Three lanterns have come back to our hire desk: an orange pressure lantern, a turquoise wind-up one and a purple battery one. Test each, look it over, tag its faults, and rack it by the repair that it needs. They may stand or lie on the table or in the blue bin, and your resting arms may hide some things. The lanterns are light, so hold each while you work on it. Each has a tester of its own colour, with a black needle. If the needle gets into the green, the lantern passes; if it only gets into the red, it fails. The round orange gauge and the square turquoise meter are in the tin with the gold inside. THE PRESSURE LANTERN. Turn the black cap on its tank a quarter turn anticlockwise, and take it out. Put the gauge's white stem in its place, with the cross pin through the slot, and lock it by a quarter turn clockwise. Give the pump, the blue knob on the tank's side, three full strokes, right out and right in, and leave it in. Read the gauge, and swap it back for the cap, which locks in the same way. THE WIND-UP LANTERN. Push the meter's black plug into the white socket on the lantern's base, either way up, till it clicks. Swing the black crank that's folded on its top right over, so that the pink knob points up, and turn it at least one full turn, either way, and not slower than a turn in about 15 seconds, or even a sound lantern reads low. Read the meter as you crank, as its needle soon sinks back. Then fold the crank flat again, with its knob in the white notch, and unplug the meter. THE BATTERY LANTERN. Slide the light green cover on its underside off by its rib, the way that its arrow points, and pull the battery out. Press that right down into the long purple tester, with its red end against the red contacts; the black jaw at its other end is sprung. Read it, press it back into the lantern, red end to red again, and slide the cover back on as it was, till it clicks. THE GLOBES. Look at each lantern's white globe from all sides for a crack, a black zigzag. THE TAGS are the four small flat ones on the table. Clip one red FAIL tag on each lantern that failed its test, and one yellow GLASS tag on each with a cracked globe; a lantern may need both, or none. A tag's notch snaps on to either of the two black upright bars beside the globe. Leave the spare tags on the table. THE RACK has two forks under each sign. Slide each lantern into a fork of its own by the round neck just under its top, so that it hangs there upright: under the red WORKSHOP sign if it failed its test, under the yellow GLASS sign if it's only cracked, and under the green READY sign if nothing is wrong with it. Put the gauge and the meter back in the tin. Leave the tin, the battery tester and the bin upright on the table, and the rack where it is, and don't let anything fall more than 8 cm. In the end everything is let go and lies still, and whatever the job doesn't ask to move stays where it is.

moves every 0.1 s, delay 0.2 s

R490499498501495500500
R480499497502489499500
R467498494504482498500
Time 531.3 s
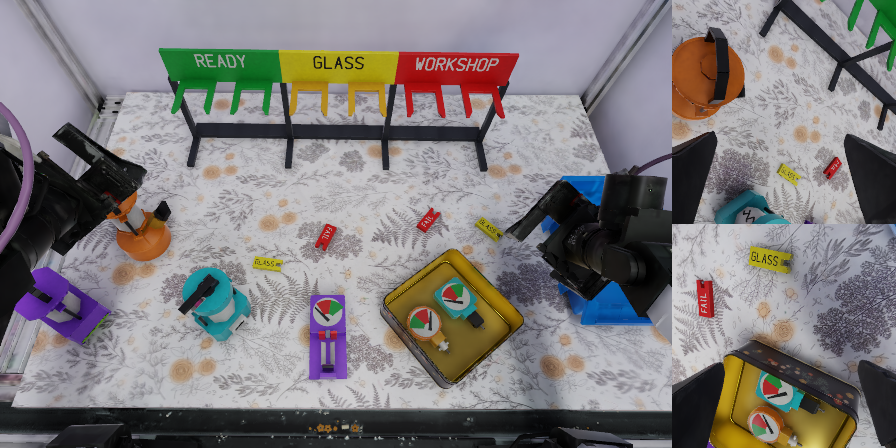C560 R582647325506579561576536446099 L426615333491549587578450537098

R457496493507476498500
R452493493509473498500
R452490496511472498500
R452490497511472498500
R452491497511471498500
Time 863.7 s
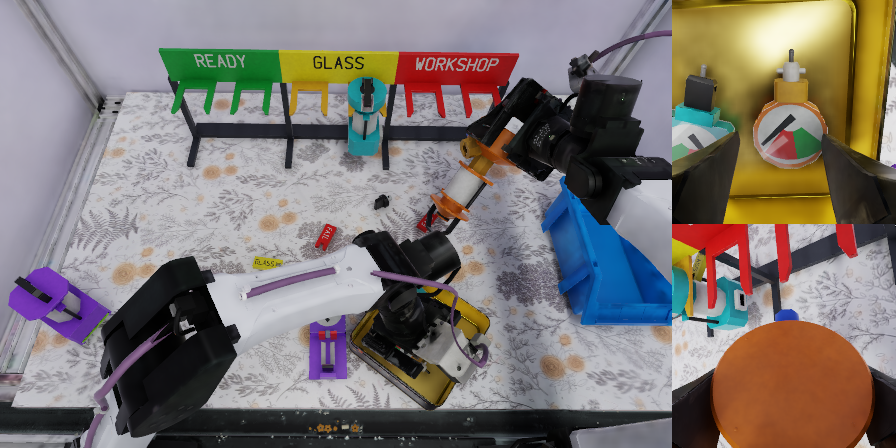C560 R566626365480549585584554489087 L532670291539586468433502426064

L496510497
L496510497
L496509497
L496509497
L496508498
L496500498
L496492498
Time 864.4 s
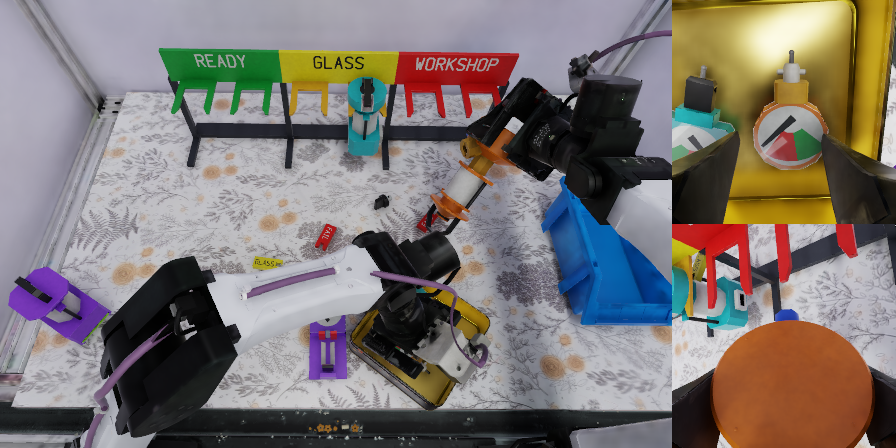C560 R566626365480549585584554489087 L532670291539586467433502426064

L496492498499500503505
L496492498499500503505
L497492499500500502505
L501491501
L502491502
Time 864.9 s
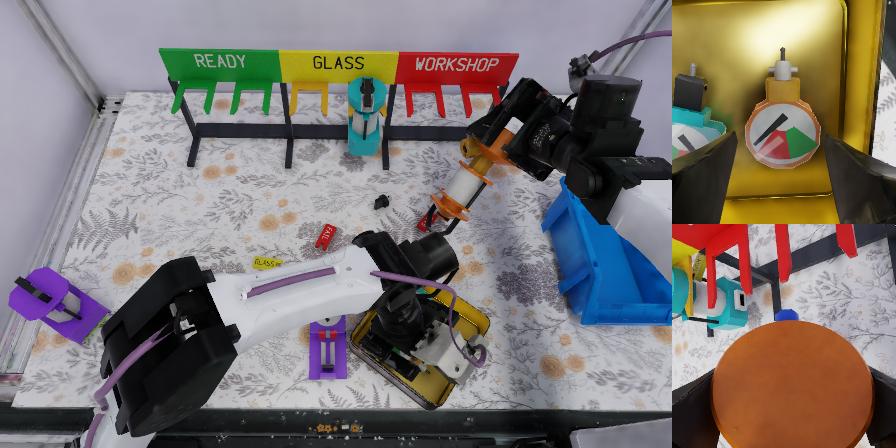C560 R566626365480549585584554489087 L531670290537586466433499426068

L503491502
L499493501
L494495498
L494497497
L494497498
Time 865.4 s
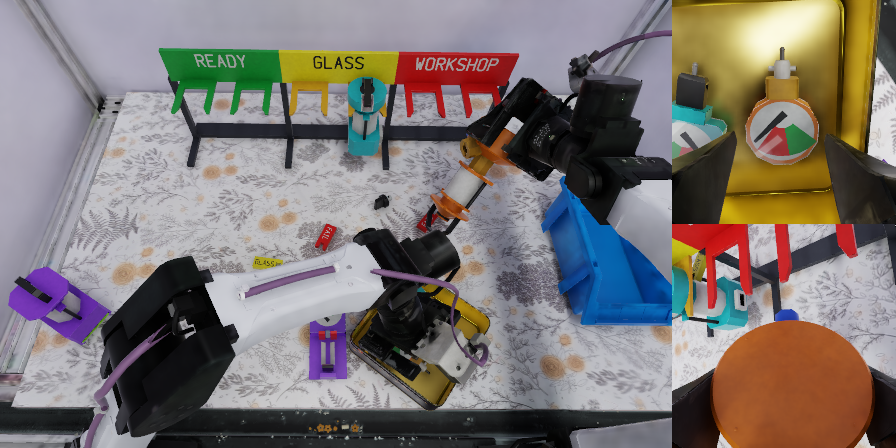C560 R566626365480549585584554489087 L531669290537586466433499426069

L495500498
L495503499
L495504499
L497505500
L497506500
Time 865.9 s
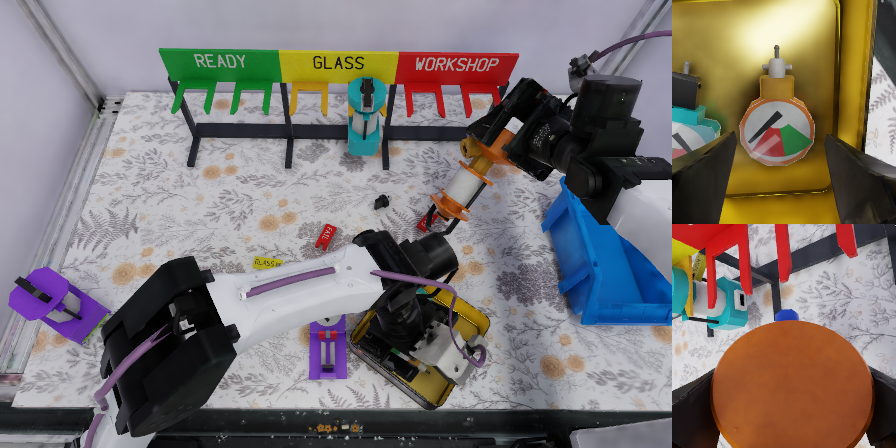C560 R566626365480549585584554489087 L530670289536587465433498426069

L497506499
L497507499
L496508499
L496507499
L496506499
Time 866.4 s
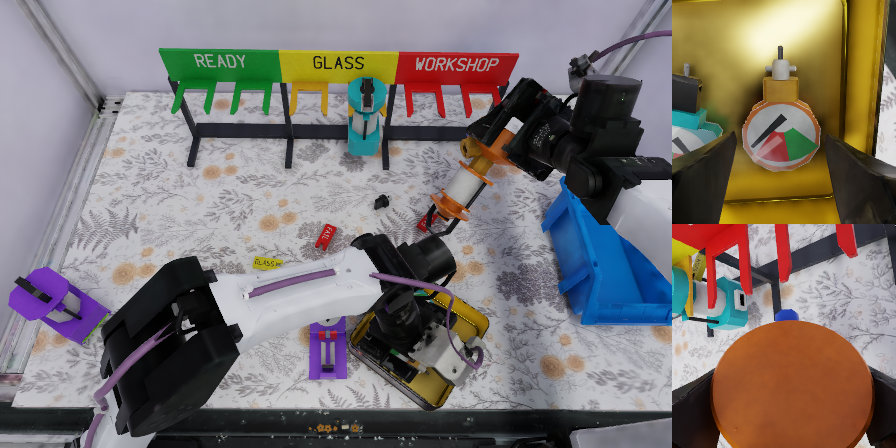C560 R566626365480549585584554489087 L530672290537586466433499426069

L496505499
L496504499
L496504499
L496504499
L496503499
L497501499
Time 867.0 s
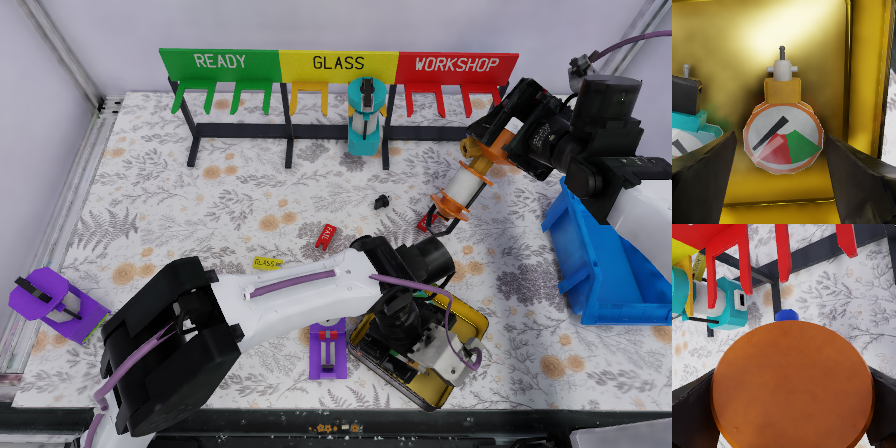C560 R566626365480549585584554489087 L530673290537586466433500426069

L499498500
L500497501
L499497501
L499497501
L500497500
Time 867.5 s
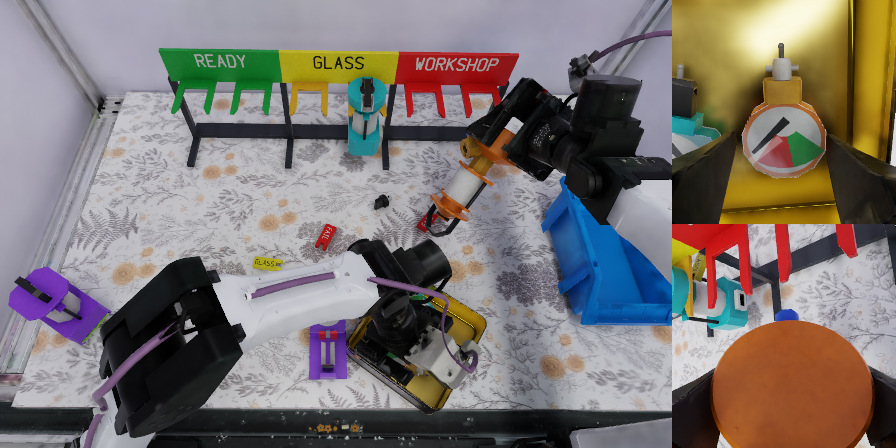C560 R566626365480549585584554489087 L529674289537586466433499426069

L500497500
L500498500
hold
hold
hold
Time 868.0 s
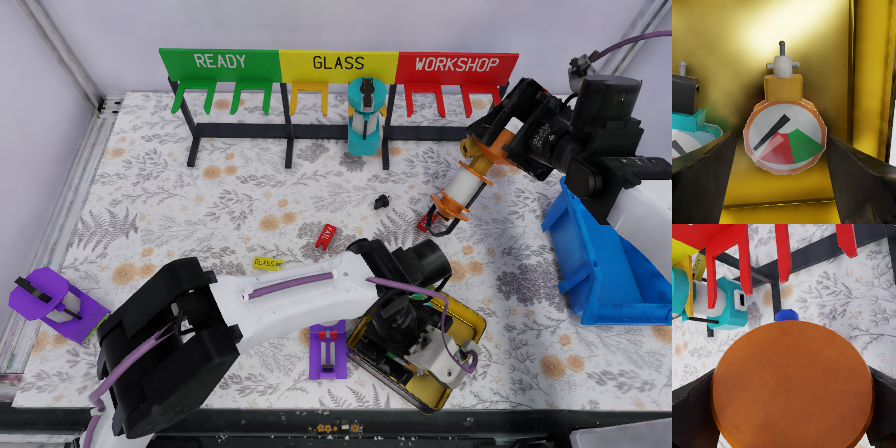C560 R566626365480549585584554489087 L529673289537587467433500426069

hold
L500500499500500501460
L500500500500500500460
L500500500500500500460
L500500500500500500460
L500500500500500500460
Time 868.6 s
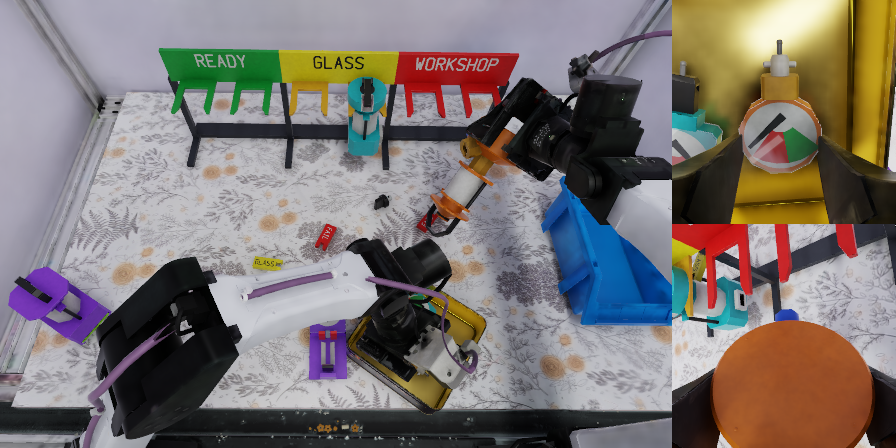C560 R566626365480549585584554489087 L529673289537587467433500426055

L500500500500500500460
R494497494502496501490 L501485502
R488495487503491502490 L502470504
R488495487503491503490 L502470504
R484492482504488503490 L504458505500499498490
R482488481506486504490 L501453503499498497490
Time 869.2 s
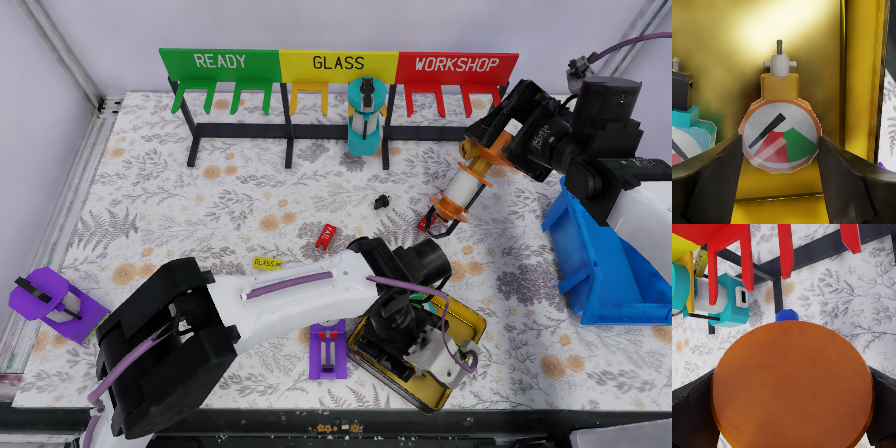C560 R565627364477549584583554491087 L528671289535587466433498426056

R480487477507484504490 L499447502498497497490
R484489482506487504490 L500456502499497497490
R482489481506485504490 L494456498495493495490
R480489479507483504490 L488458494491489494490
R480491477506483504490 L486461493488487494490
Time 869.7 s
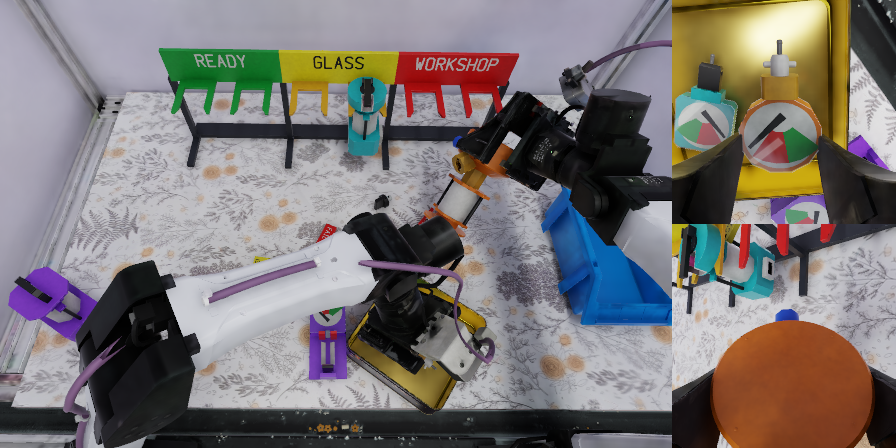C560 R559624358464544582581558504087 L529657289537587467434500425056

R477489472507480504490 L482459491485485493490
R474487471508479505490 L480461489482484492490
R478489475507481504490 L483472488483486494490
R476490472508479505490 L484469487482485493490
R474489469508477505490 L486466487481483492490
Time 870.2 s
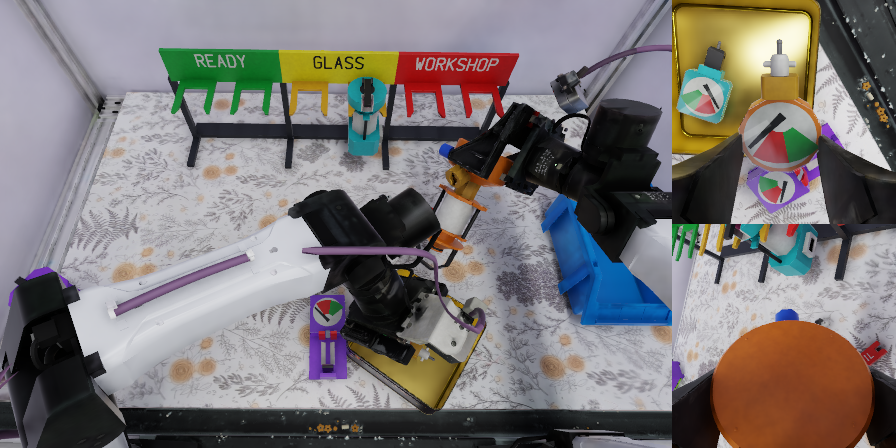C560 R553621350447537576576561522087 L522642287548581467446498416056

R471490465509474506490 L487466487480480491490
R469489462509472506490 L491465490481477490490
R469488462510471506490 L498468494482476490490
R469489461509471506490 L504472497483475490490
R469490461509470506490 L509478500483475491490
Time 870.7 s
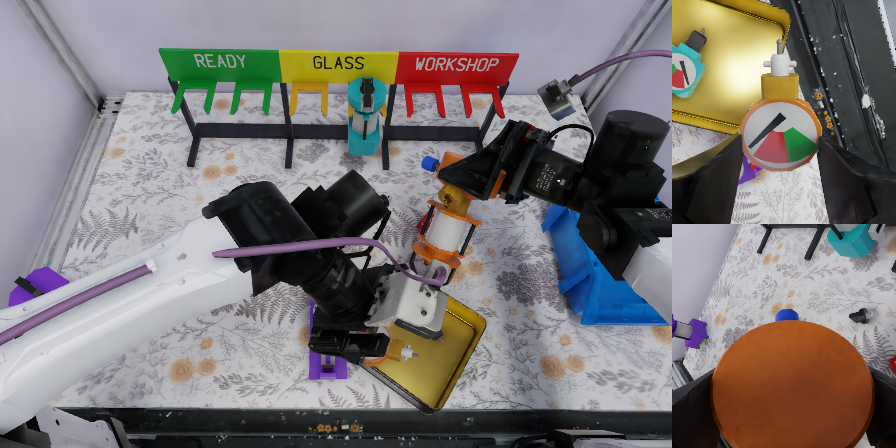C560 R545617342429527565564562545087 L514631283560572467466486407056

R469491459508470505490 L511481502484474491490
R469492459508469505490 L513482505485474490490
R471494459508469505490 L515482507485474489490
R479497468505477504490 L516483510486474488490
R486501477502484503490 L518485513487474487490
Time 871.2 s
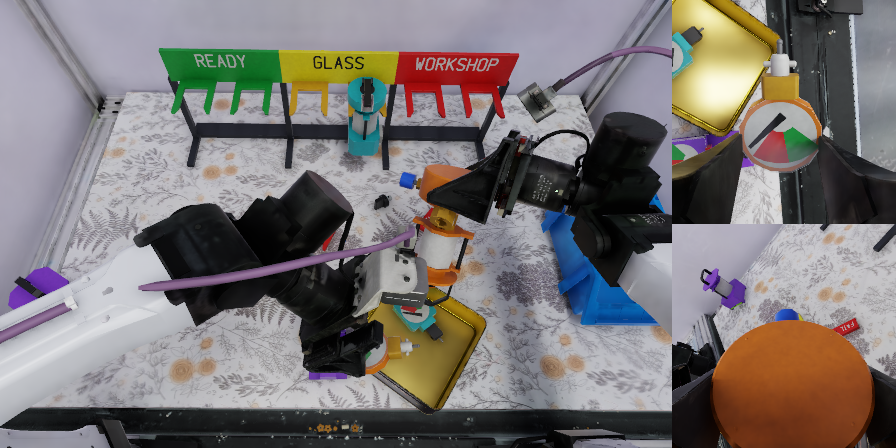C560 R535612331410514540541558570087 L513624279574562476495469405056

R493505485499491502490 L519487514487474487490
R495508489497494501490 L520486515487474486490
R496510490496495501490 L521485516487475484490
R496510491495495500490 L522484517487475483490
R497509492496496500490 L522483516487477481490
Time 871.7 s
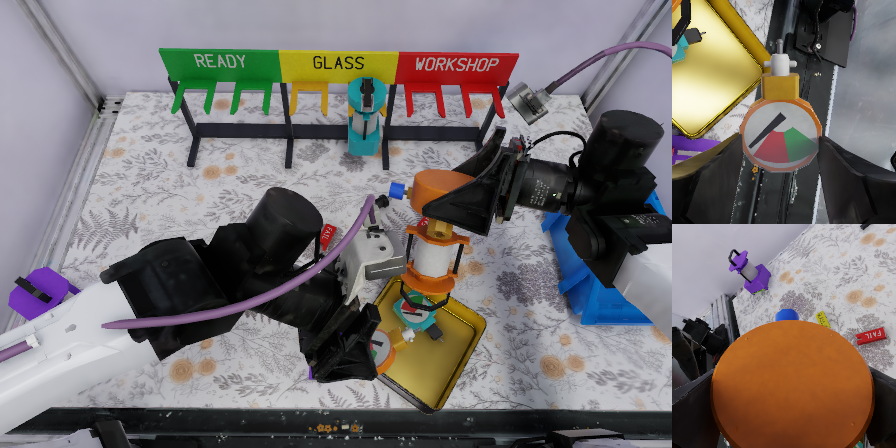C560 R532610327406510531532555577087 L514623279583554488517454413056

R498506495497497500490 L523482515487478480490
R499506497497499500490 L523481514487480478490
R500506499497500500490 L523479513487481477490
R500505500497500500490 L522477513487482476490
R500503501 L521475513487483475490
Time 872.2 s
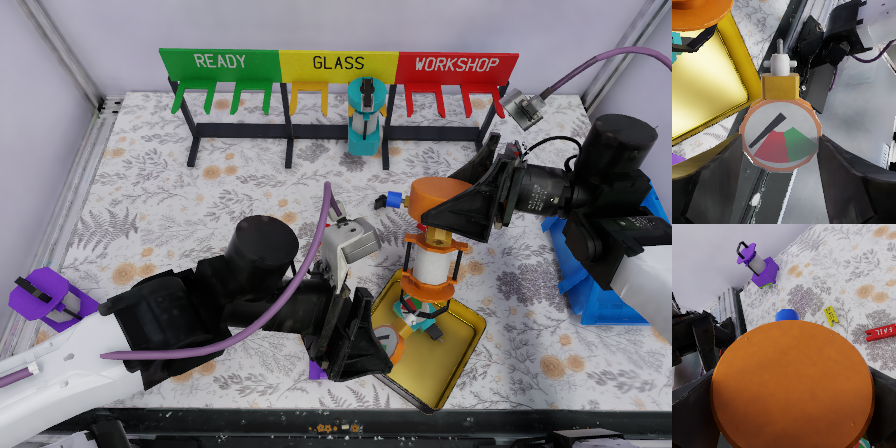C560 R531611325404510527528556578087 L517624281591542502531436430056

R500501502 L520474513486484474490
L519473512486485472490
L518471512486486471490
R500498501 L518471511486488471490
R500497501 L517471512485489471490
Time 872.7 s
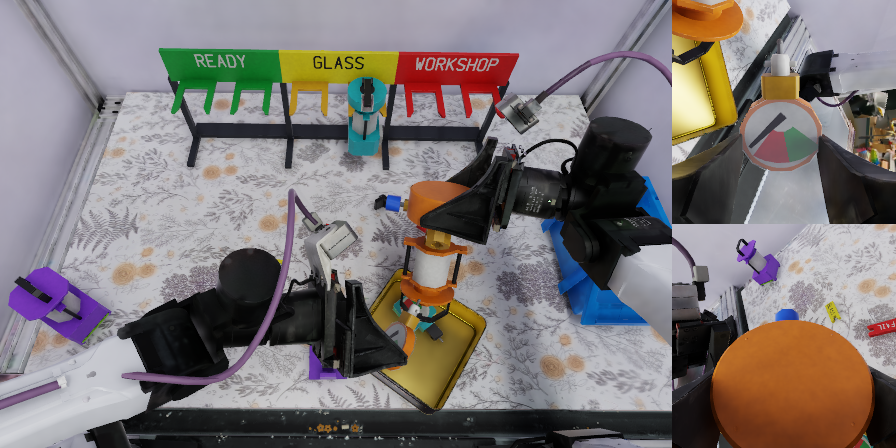C560 R531612325404511527528558576087 L521624282596526513529418452056

R500497501 L517474512485491471490
R500498501 L515477511484492471490
R500498501 L513476511484494470490
R500497501 L511474514488495474490
R500498501 L509471517493496477490
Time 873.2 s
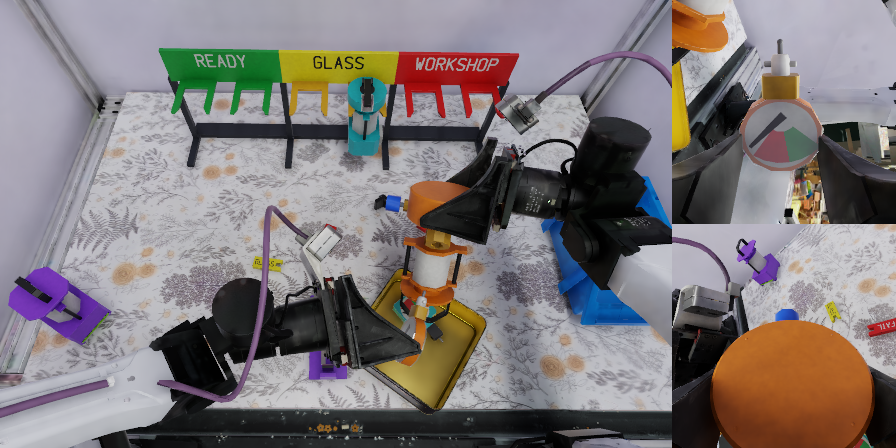C560 R531612325404511527528558576087 L525623283598508521513404474056

R500498501 L506471517497497481490
R500498501 L505474517500497484490
R500498501 L505478517500497487490
R500498501 L505480519501497489490
R500498500 L505479521501497489490
